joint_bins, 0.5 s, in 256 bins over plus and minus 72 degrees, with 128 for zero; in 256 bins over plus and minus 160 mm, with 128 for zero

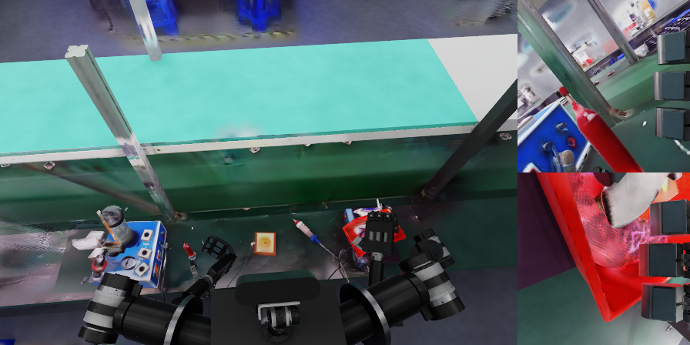R joints -84 39 -3 -122 -90 127 64, 321 -483 127, 9 -46 -88, -52 74 -44, 31, tips -108 -66 130, -105 -107 127, -77 -121 128, -54 -138 122. L joints 85 55 -5 -121 38 76 26, 293 270 89, 63 78 -1, 78 -63 0, 56, tips -111 61 134, -117 124 136, -93 143 134, -69 162 127. Camera -154 39 1380, 55 -3 -84, -8 -100 -1

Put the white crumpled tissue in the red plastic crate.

126 127 130 128 128 126 128 112 127 131 130 120 117 133 117 114 133 118 114 133 128 128 128 128 128 128 128 122 128 128 128 128 128 128 128 128 128 128 128 128
